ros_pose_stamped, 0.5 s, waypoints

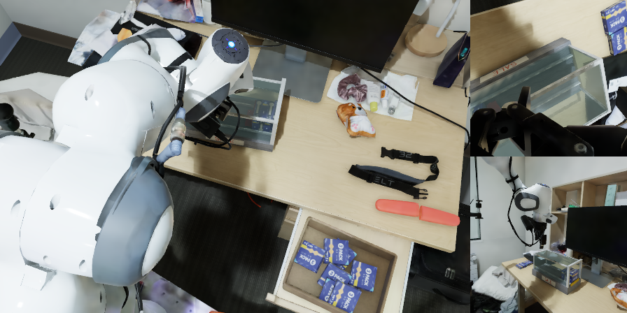R 520 95 263, 13 34 -93, 15 92 36, 88. Camera 49 -212 1122, 39 17 -90, 40 -92 0
pose: {position: {x: 0.5201, y: 0.0949, z: 0.2633}, orientation: {x: 0.084, y: 0.979, z: 0.179, w: 0.052}}
gripper: {position: 0.0876}

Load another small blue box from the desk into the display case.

pose: {position: {x: 0.4971, y: 0.2708, z: 0.1940}, orientation: {x: -0.071, y: 0.981, z: 0.068, w: 0.167}}
